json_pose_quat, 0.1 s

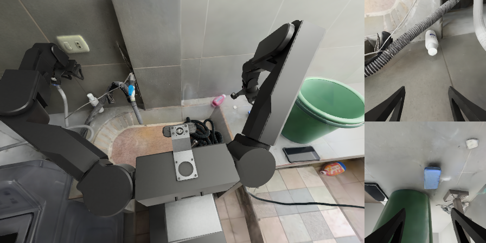R 494 -469 176, -9 -42 -90, 99 -9 -6, 64. L 699 464 304, 24 -5 -97, 20 98 0, 61. Base. Camera -14 31 781, 58 -10 -81, -18 -98 0
{"right": {"position": [0.494, -0.469, 0.176], "rotation": [0.125, 0.717, 0.661, -0.181], "gripper": 0.064}, "left": {"position": [0.699, 0.464, 0.304], "rotation": [0.124, 0.098, 0.987, -0.012], "gripper": 0.061}, "base": [0.000, 0.000, 0.000]}

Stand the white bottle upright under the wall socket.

{"right": {"gripper": 0.066}, "left": {"position": [0.699, 0.464, 0.303], "gripper": 0.062}, "base": [0.000, 0.000, 0.001]}
